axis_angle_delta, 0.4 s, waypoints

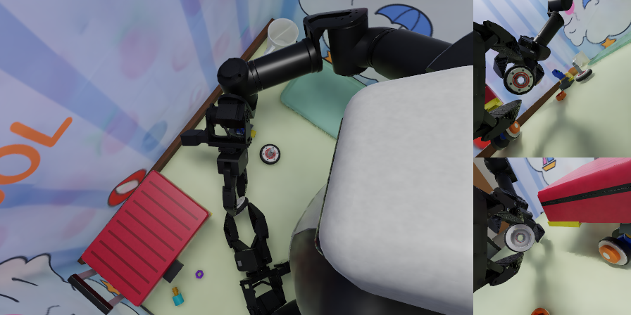R 211 65 125, -52 60 -61, 9 -67 -74, 67. L 210 65 125, 78 -63 -8, 35 54 -77, 86. Camera 200 85 871, 12 -17 -98, -82 -58 0

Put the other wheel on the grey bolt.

right position: 2.1 -1.8 1.0; rotation: 0.48 -0.87 0.14 2.9; gripper: 5.2
left position: -4.2 2.7 0.0; rotation: -0.39 0.79 -0.48 0.4
